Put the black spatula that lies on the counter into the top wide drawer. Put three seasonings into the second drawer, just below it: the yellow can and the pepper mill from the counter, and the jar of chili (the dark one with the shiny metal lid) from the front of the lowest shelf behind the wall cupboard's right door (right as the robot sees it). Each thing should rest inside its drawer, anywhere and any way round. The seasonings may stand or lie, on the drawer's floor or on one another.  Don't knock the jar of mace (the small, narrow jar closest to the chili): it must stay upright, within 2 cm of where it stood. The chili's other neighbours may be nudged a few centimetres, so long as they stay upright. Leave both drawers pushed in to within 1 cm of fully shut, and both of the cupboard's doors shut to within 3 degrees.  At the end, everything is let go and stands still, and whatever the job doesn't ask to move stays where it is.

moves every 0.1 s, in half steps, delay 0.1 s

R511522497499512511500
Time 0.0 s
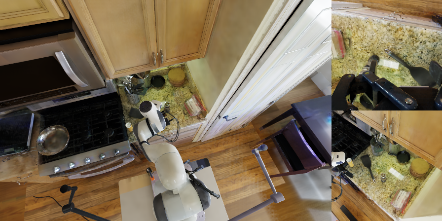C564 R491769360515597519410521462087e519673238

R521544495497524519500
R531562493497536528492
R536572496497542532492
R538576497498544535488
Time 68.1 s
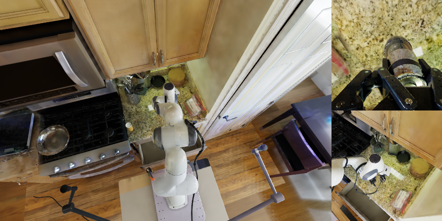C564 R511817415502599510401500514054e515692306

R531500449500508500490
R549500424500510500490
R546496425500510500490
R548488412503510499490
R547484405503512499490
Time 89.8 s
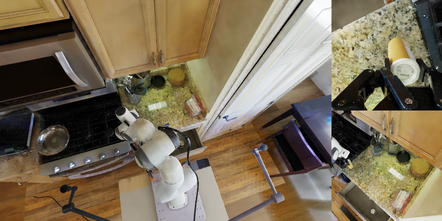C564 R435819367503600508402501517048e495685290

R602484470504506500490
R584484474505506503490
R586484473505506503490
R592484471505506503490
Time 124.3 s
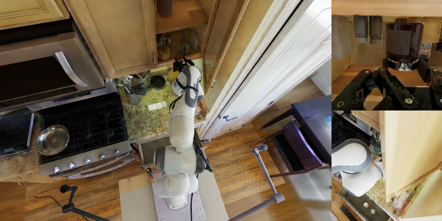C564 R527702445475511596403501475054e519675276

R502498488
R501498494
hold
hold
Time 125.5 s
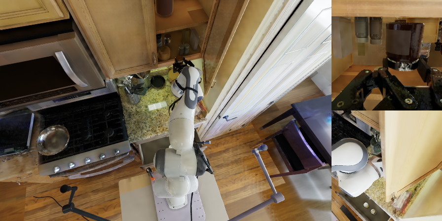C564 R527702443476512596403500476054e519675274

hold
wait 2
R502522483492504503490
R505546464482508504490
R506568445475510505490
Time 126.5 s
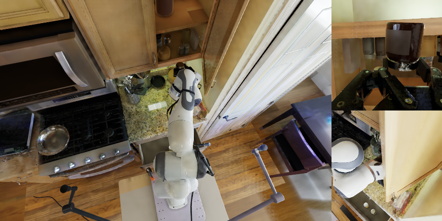C564 R530712435483526595401494484054e519674270

R498566436477506506490
R497568433477506506490
R499572429475508505490
R501580424472510506490
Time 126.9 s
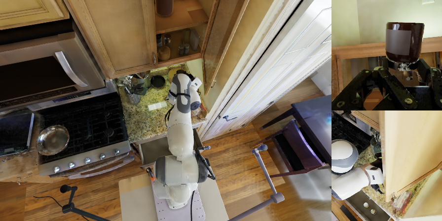C564 R531721429486535593401490489054e519673266

R497568433478508504490
R498570431477508506490
R503574429477510506490
R508582425472512506490
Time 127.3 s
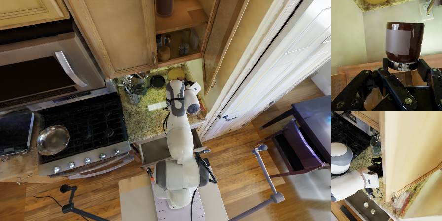C564 R532730421490546588401487496054e519673262

R506568433478510504490
R510572433477512506490
R517574430477512506490
R523582426474514507490
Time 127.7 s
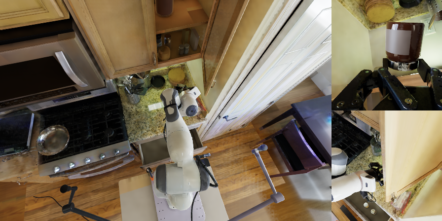C564 R533740414493556583401484503054e519672259

R520572436479512505490
R521574434477514506490
R523578435477514506490
R527586431474516507490
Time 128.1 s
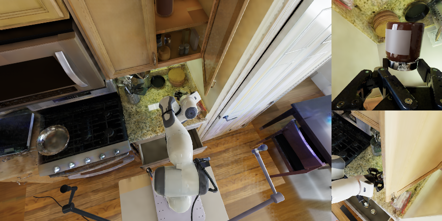C564 R536750407498564577402482512054e518672256

R524574438477512506490
R525576439476514508490
R528578438476516508490
R533586434473518508490
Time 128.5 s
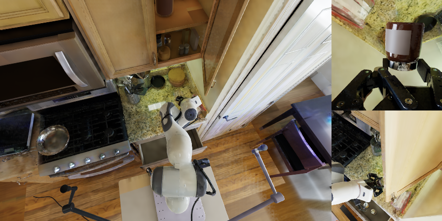C564 R540760400502571571404482522054e516672256

R529574441478514507490
R531576442477516506490
R533580441476516508490
R537588438473518508490
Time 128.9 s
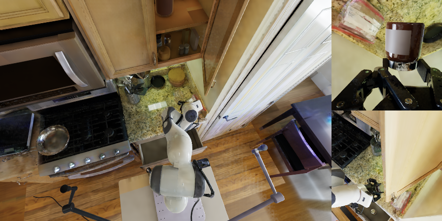C564 R544769394506577563407481531054e515672256

R532578447476516508490
R534580448476516508490
R534586448474518507490
R537594443471520508490
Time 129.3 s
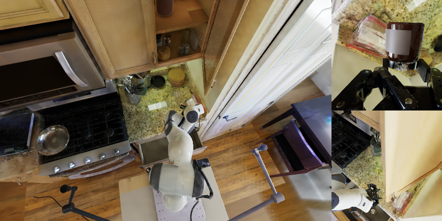C564 R549778388508583555410482540054e515672258

R530582450477518506490
R533584450476518508490
R534586448476518508490
R538592441473520508490
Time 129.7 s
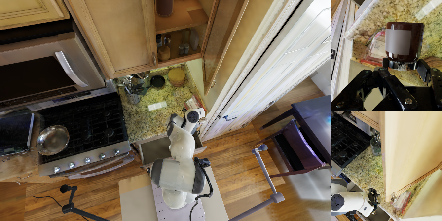C564 R554788382511588546415484550054e516673261

R531580449476516508490
R531582449475518509490
R532584447473520508490
R535590442472522510490
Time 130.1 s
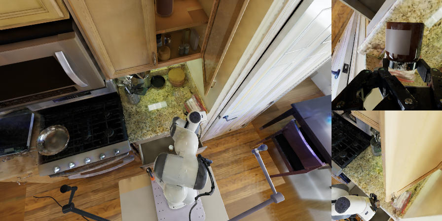C564 R559800375512593536420488559054e520673267

R530578452476518508490
R530582455477518510490
R529586457477520510490
R534594457476522512490
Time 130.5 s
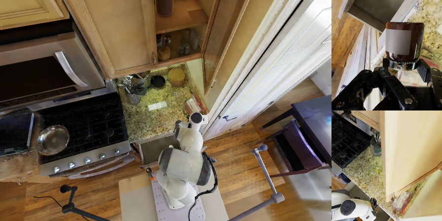C564 R563809369513595527426491566054e524674271

R530580464479520509490
R533586468481520510490
R532592469483522511490
R534600470482526513490
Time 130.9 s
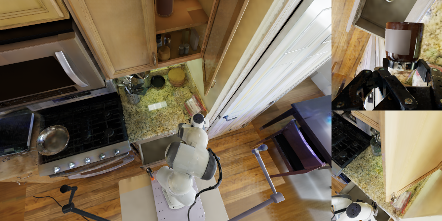C564 R566819365511598519433493574054e531677277

R526586475485522512490
R523592483487522511490
R519596490491522513490
R518606491494526512490
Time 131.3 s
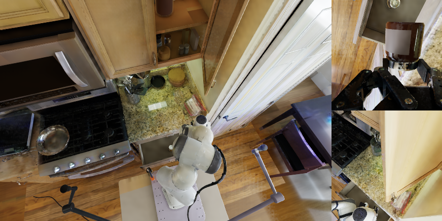C564 R571830361508599512442495581054e538681284

R515592492494520511490
R513598496496522512490
R513602500498524512490
R512606502498528512490
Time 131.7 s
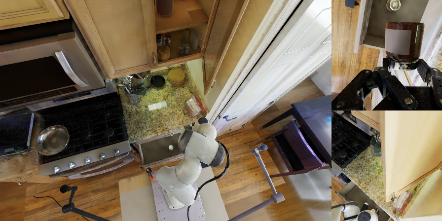C564 R573842360505599511451493587054e545688292

R511594501499524511490
R509588500499522511490
R508578502499520511490
R506568501499520511490
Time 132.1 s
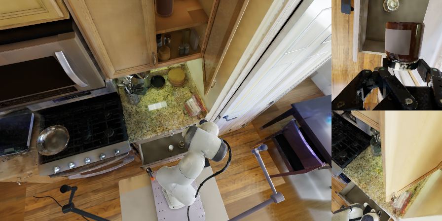C564 R574854361502599511460491591054e552695300

R507560499500518509490
R506552497500516509490
R505544494500514509490
R504538493500514509490
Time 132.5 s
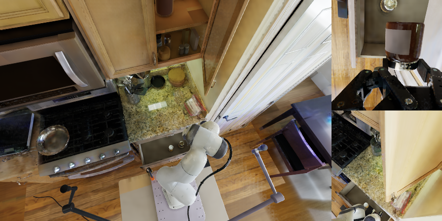C564 R575861362500599511465489593054e555701303

R501534494501512507490
R498534495501512507490
R496534495500512509490
R495530493498510508490
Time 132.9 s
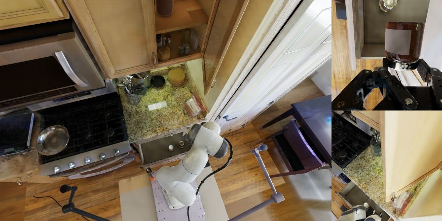C564 R577864362499599512469489594054e557704305

R497522494499510506490
R494516495499508506490
R495512493499506506490
R493512492499506506490
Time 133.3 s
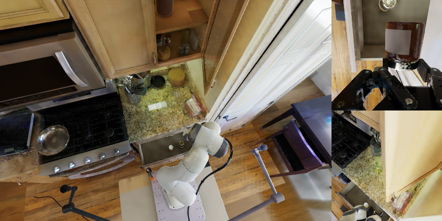C564 R577866362499599512470488595054e559706306

R493512492499506506490
R493512492499504506490
R495508493
R497504496
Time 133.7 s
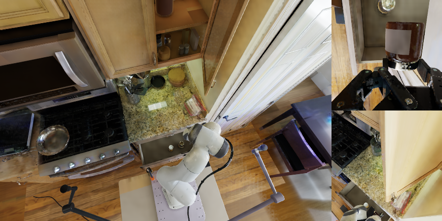C564 R576867362497599512474488596054e559706305

hold
hold
R500528500496498498490
R501558498493498496490
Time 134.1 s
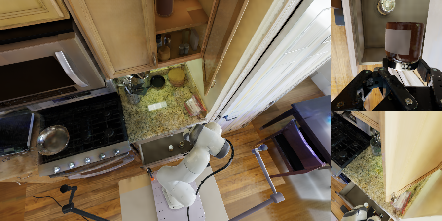C564 R576868361496599512474487596054e560707306

R501586498491498495490
R503606499489498494490
R505614503490498493490
R509614505491498491490
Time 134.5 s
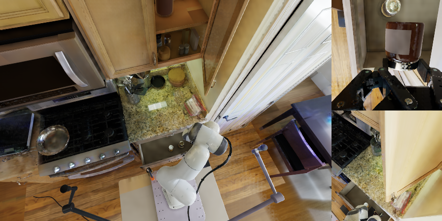C564 R575878360496600508473491596054e560714311

R512612506492498489490
R514610507494500490490
R515608510494500490490
R516608508496500491490
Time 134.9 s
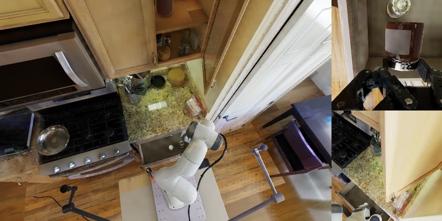C564 R574893360497600503471496596054e559728319

R518608509496502491490
R516610508496502491490
R516610508498502490490
R516610508500502491490
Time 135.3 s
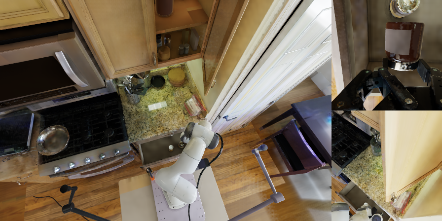C564 R574908360498600500471499596054e559741323

R516610508500502491490
R518610509502502492490
R518610509502502492490
R518610509502500492490
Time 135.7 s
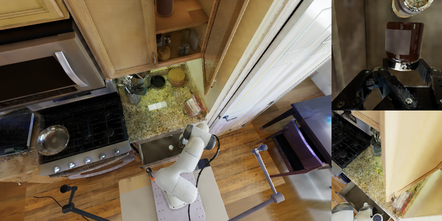C564 R574923360498600500471500596054e558756324

R518608509502500492490
R516606508500500491490
R516586508499500493490
R516566508499500493490
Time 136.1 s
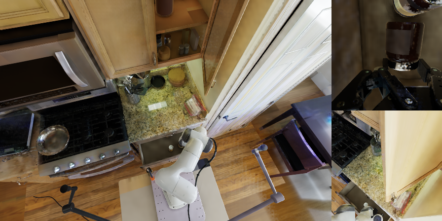C564 R574937360499600501472499596054e558770323

R514550507498498495490
R514540507498498495490
R512526506497498494490
R511518506498498495490
